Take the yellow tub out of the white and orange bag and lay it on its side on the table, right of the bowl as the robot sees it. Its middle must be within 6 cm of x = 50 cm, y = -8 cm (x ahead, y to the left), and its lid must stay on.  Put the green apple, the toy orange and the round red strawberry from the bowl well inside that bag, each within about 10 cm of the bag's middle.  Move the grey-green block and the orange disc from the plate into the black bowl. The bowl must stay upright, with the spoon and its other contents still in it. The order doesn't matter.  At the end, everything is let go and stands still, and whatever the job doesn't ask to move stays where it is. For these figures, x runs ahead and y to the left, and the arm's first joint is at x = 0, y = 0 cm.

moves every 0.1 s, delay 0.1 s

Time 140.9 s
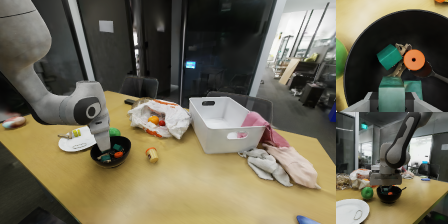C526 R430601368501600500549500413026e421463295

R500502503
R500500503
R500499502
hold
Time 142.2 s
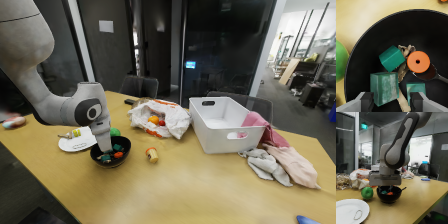C526 R430602369500600501549501413044e422464296

hold
hold
R500489498
R499478495
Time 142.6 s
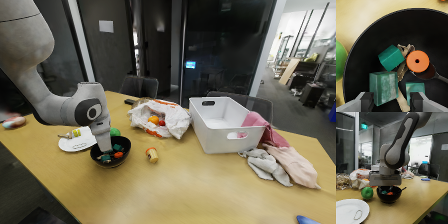C526 R430602369500600500549500413044e422463295

R499465499501492500500
R499454502501485500500
R497453514501479500500
R496458523501477499500
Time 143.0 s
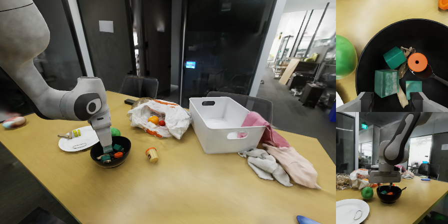C526 R429596370499600500556500417044e422462292

R495472533501477499500
R495485540501477498500
R498495536500482498500
R499503536500484498500
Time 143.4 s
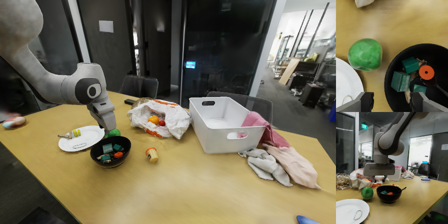C526 R427586380498600501573502432044e421460290

R500507533499485498500
R500508531499486498500
R501506528499488498500
R501504522500491497500
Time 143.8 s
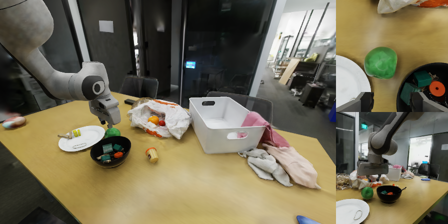C526 R426587389498600501582502443044e422464296

R502502518500492497500
R502501514500493497500
R501500512500494498500
R502500512500494498500
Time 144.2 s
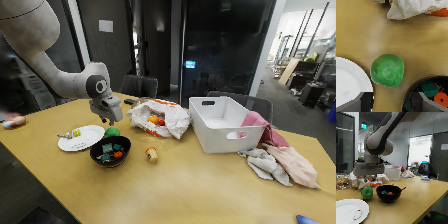C526 R425588394498600501586502449044e422466300

R502500512500495498500
R502501512500495498500
R502501509500496498500
R502501506500497498500
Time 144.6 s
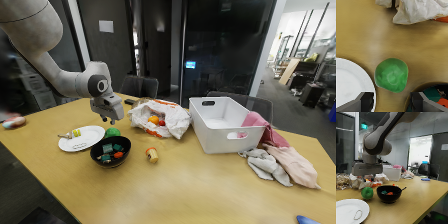C526 R425587397498600501588503453044e422467301

R503501504500497497500
R503501502500498497500
R503500501500498498500
R502500501
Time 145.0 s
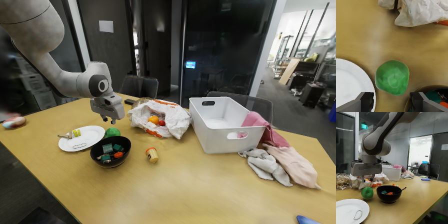C526 R425588398499600501589502455044e422468302

hold
hold
hold
hold
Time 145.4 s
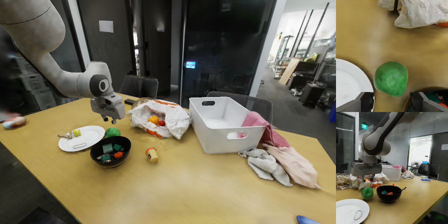C526 R426588398499600501590501456044e423468302

hold
R500510502500501499534
R500520505500501499534
R500526506500501500521
